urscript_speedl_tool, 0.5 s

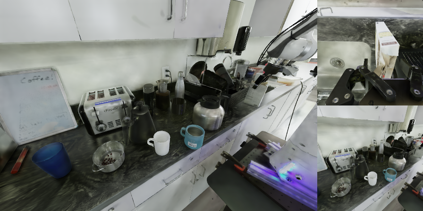R 692 302 764, -12 96 25, -86 3 -51, 75. Camera 443, -2 49 87, 100 3 0

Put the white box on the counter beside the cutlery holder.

speedl(in_tool([-0.001, 0.001, -0.135, 0.00, 0.00, 0.00]), a=5)
rq_move(37)
